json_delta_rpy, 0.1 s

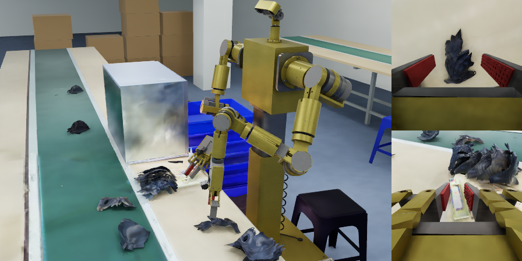R 429 66 39, 73 30 -61, 38 -92 0, 27. L 471 431 63, 8 -3 -100, -31 -95 0, 82. Camera 990 1676 870, -32 -88 -34, -94 34 0

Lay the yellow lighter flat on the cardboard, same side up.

{"right": {"position": {"x": -0.6, "y": 0.6, "z": -0.1}, "rotation": {"roll": 0.0, "pitch": -0.1, "yaw": 0.2}, "grip": 0.49}, "left": {"grip": 1.00}}
